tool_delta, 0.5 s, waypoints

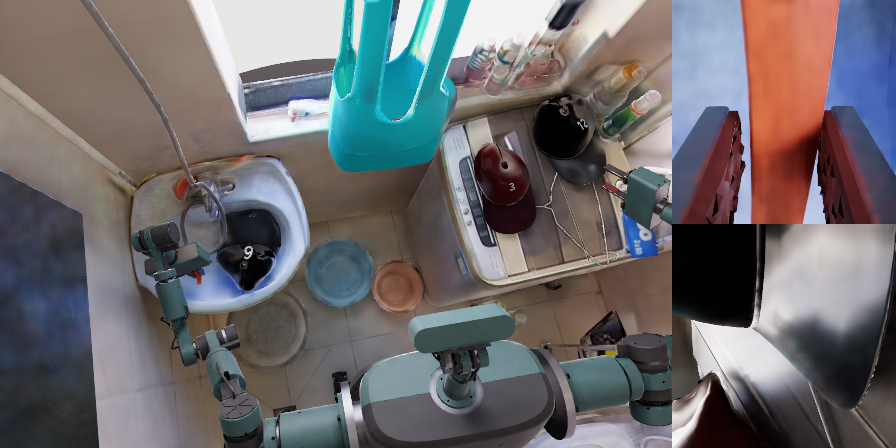R 712 1172 416, -43 56 71, 34 82 -45, 60. L -406 1368 195, 22 97 -13, 94 -17 30, 17. Camera 2127, 0 97 24, 100 0 0

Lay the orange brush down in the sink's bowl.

R500500500500500500501 L502501525500499500483
